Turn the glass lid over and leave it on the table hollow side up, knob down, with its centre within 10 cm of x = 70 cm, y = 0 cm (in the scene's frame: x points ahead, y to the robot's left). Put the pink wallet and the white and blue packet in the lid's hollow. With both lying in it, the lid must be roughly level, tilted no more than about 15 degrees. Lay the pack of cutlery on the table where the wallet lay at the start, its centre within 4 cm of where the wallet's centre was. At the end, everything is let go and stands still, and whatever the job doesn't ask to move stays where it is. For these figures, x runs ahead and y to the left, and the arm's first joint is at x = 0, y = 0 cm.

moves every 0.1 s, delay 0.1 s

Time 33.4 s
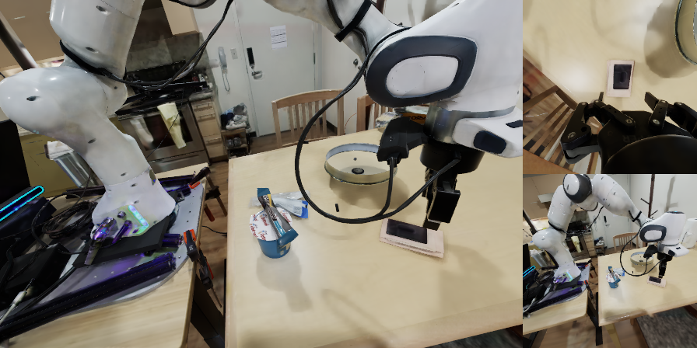C533 R573587324501600500553499585089e474464359

R501502500
hold
hold
R499498499
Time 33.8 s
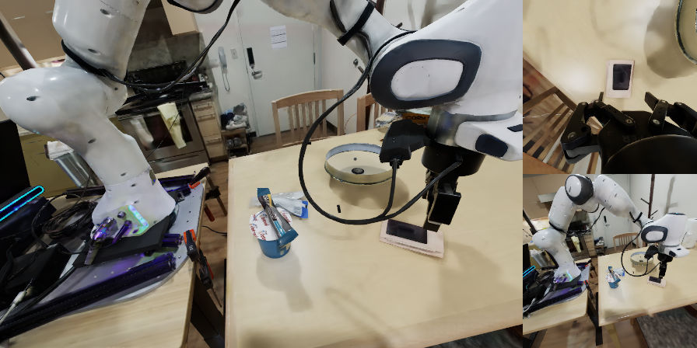C533 R574588324500600500553500585089e475465359

R499499499
hold
hold
hold
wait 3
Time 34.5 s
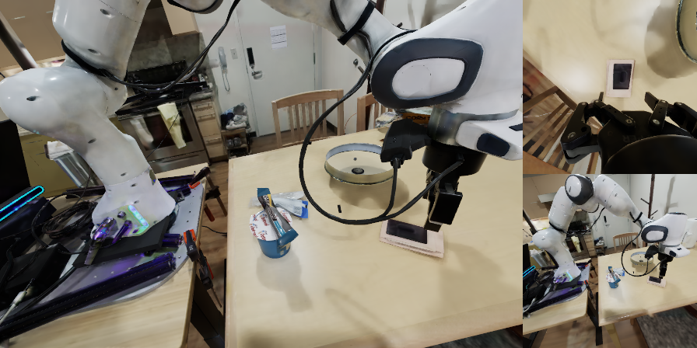C533 R573588324499600500553500585089e475466359

R494513503
R490524505500501500500
R488533507
R492529507
R497527506
R500523505501501497500
